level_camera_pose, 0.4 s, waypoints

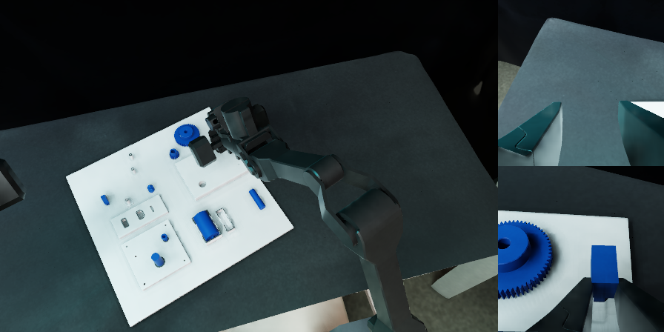R -85 755 517, -48 55 69, 82 0 57, 9. L -435 513 240, -41 62 68, 85 -1 52, 28. Camera 807, -1 88 48, 100 2 0
R479689379452555569582500557009 L391628310459562568585499552028

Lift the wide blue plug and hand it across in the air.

R473682349445556562575500566000 L391628310460562567585499552028
